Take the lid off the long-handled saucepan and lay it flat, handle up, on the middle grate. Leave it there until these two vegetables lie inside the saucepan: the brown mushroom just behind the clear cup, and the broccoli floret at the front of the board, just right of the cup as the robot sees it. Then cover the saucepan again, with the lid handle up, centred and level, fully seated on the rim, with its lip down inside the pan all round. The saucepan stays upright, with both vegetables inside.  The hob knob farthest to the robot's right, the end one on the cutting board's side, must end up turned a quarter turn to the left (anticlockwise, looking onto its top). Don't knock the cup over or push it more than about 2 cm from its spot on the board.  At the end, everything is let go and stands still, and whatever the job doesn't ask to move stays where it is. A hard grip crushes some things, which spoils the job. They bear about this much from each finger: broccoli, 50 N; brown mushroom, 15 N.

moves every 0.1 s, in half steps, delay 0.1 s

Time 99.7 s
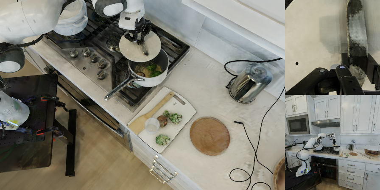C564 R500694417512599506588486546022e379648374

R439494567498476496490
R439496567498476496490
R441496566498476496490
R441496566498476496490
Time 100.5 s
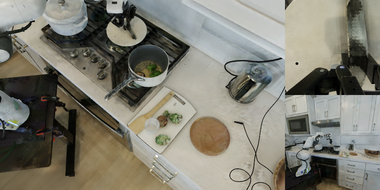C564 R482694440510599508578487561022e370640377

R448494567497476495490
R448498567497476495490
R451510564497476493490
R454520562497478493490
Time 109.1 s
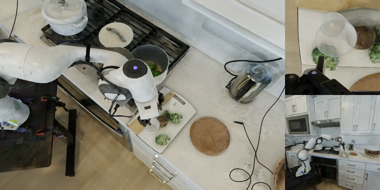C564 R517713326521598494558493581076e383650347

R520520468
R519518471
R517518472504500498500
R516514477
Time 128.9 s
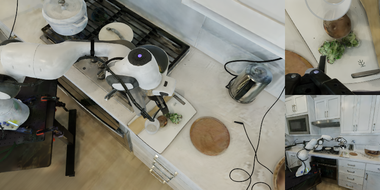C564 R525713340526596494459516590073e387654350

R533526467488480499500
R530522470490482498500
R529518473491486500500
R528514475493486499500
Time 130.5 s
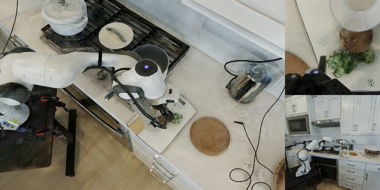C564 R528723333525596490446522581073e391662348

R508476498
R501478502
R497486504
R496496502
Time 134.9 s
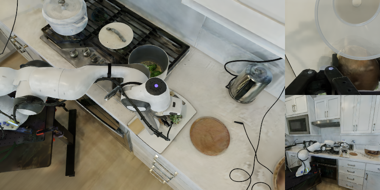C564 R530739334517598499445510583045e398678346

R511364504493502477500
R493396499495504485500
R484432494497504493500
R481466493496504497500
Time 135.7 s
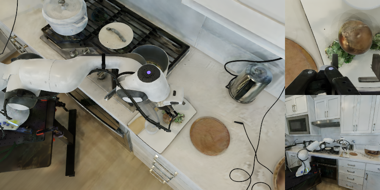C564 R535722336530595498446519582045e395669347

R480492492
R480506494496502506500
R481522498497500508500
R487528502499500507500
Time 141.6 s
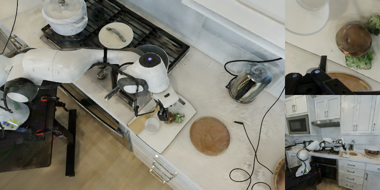C564 R533724336526595484526508596073e395669353

R520534499539492493500
R525542497538490491500
R531544496532490489500
R529546501522492490500
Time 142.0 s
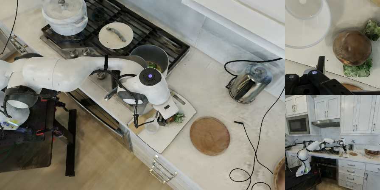C564 R533730335526596501526492596076e396671348

R528544509514494491500
R527536514507494492500
R523528516504494494500
R521520512503494492500
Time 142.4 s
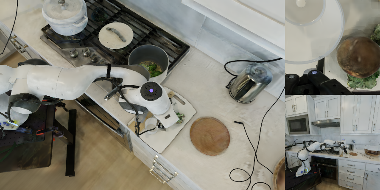C564 R535737334526596507525486596076e397676345

R520516508501496493500
R517514507501496493500
R517514507502496495500
R517516507502496495500
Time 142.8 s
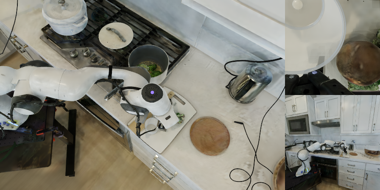C564 R535740334526596508525486596076e398678345

R515512508502496495485
R513508509502496495485
R513500509502496495487
R513496509501496493500
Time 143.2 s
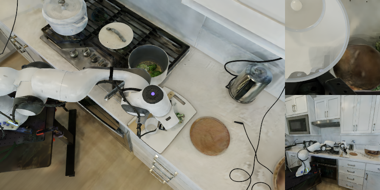C564 R536742334526596508525486596062e398680345

R511496508502496495500
R511498508502496495500
R511498508502496495500
R507498505
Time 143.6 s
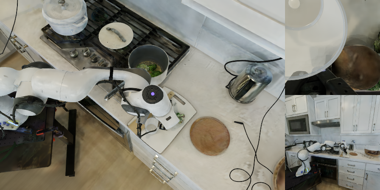C564 R537742335527596508524485596060e398680345

R504500503
R501502502
R498504501
R496504502
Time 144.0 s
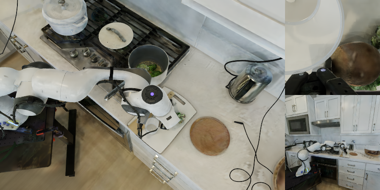C564 R538741335529595509523484596060e398680345

R496502502
hold
hold
R496498500
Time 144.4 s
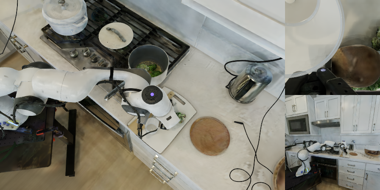C564 R538742335529595509523484596060e398680345

R497498499
R497496499
R497496499
R497496499
R497496499
R496496500
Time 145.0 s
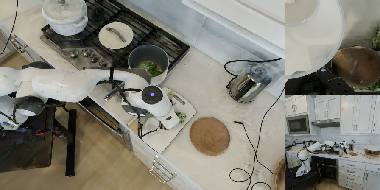C564 R538742335529595509523484596060e398680345

R496498500
hold
hold
hold
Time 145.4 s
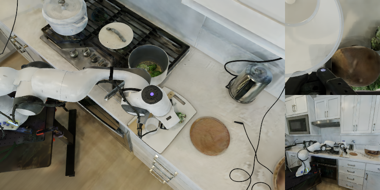C564 R537742336529595509523484596060e398680345

hold
hold
hold
hold
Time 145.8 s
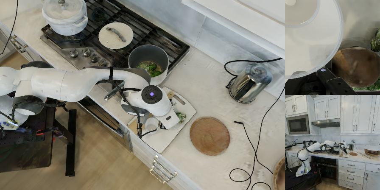C564 R537742336528595509523484596060e398679345

R502486499
R501472497
R499458498499500498500
R499448498e492476502
R496460500
R494476501e496486500
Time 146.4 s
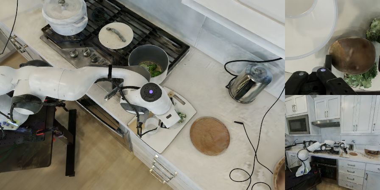C564 R538736335531595509522484596060e398677345

R494492501e498492501
R494502501e498496501
R494504501e498496501
R494504501e498496501
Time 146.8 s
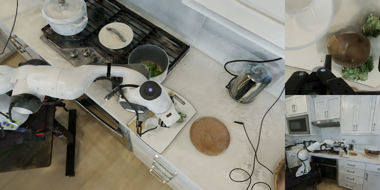C564 R538734335531595509522484596060e397676345

Re498496501
Re498496501
R504498498e498496501
R505498497e498496501
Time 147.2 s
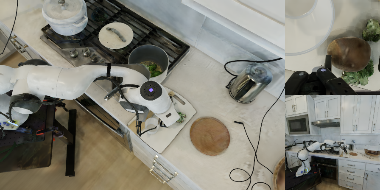C564 R536735336529595509522484596060e397676345

R505500497e498496501
R505504497e498496501
R505506497e498496501
R505506497e498494501
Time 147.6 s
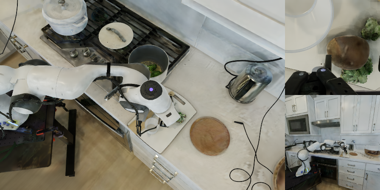C564 R537734336529595509522484596060e397677345

R504502498e498492501
Re496488500
Re496484500
Re494484501
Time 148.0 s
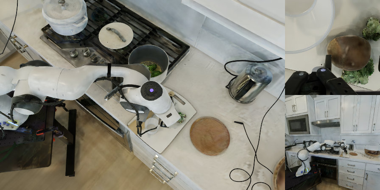C564 R537735336529595509522484596060e398678345

Re494484501
Re494484501
Re494484501
Re494484501
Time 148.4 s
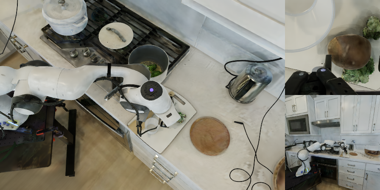C564 R537734335529595509523484596060e398678345

Re494484501
Re494484501
R500510500497500499512e496488502
R502522499496500500512e497492504
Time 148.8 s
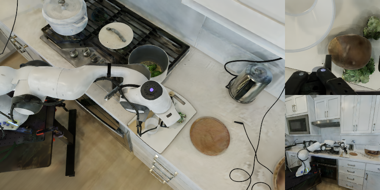C564 R537734335529595508523485596061e398678345

R502534499494502501509
R504542500493502499500
R506546499493502499500
R507546497491502500500
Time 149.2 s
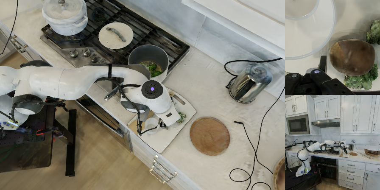C564 R537738336528596506523487596071e398679346

R505532493493502499487
R505520493495500498487
R506508490496500495489
R506504490
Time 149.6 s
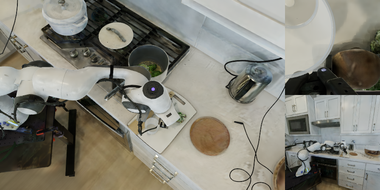C564 R537742336527596505523489597058e398680346

R505504491
R503506492
R499506494
R496504497
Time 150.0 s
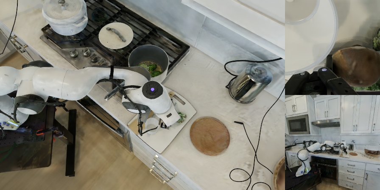C564 R538742335529596503524490597058e398680347

R495502498
R494500501
R492488502
R492476502
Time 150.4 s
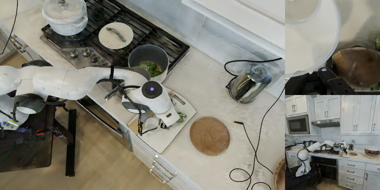C564 R538743335529596502524491597058e398679347

R493464503
R494454505
R491450509
R488450508
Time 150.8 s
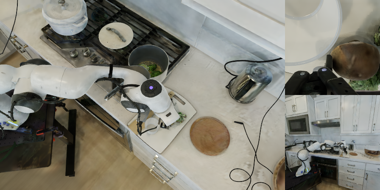C564 R538739334530595502524491597058e398677347

R486466509
R486478509503500505500
R489490510503500505500
R489496510503500505500
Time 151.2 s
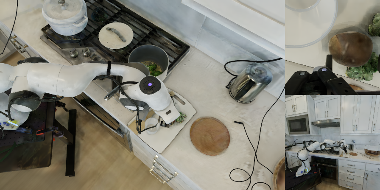C564 R538734334531595502524491597058e397675347

R491498509503500505500
R491496509503500505500
R493494508
R498492505
